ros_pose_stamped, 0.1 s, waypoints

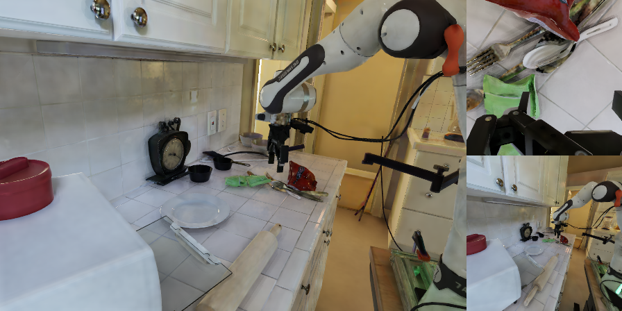R 484 -365 94, 0 0 -100, -52 85 0, 87. Camera 325 624 455, 30 -90 -31, -94 -33 6
pose: {position: {x: 0.4843, y: -0.3655, z: 0.0938}, orientation: {x: 0.272, y: -0.962, z: 0.000, w: 0.002}}
gripper: {position: 0.0871}

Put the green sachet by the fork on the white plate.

pose: {position: {x: 0.5192, y: -0.3992, z: 0.0790}, orientation: {x: 0.275, y: -0.962, z: -0.003, w: 0.002}}
